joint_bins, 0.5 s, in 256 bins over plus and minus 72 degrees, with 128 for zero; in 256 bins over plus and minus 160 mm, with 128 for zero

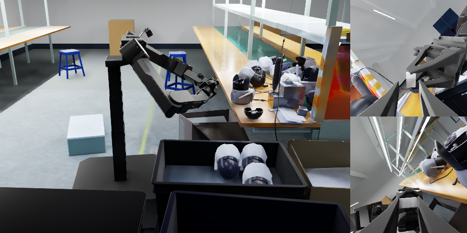R joints -37 39 62 -89 -96 25 -12, 595 -75 137, 58 76 28, 67 -26 -70, 26. L joints 57 -21 -83 66 19 -3 58, 602 -49 131, 2 -92 39, -70 -29 -65, 29. Torso joints 121. Base. Camera 98 -2050 658, 12 93 -34, 99 -13 0

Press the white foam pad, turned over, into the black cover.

128 128 128 128 128 128 128 51 128 128 128 129 128 128 128 77 128 128 128 128
